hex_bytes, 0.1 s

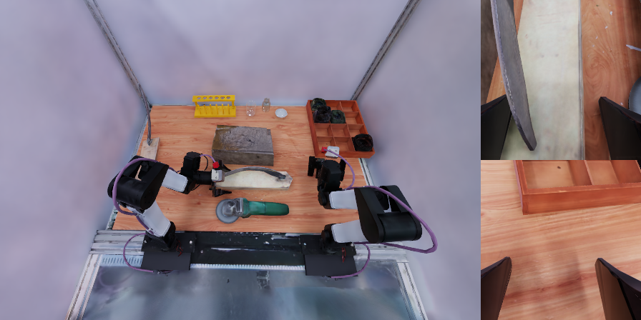R 369 802 434, 33 37 87, 94 -22 -26, 87. L -60 819 370, 95 31 6, -1 21 -98, 87. Camera 857, -1 86 51, 100 2 0

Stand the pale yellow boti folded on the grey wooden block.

8008008008008008000007ED7EE8127DA807794000
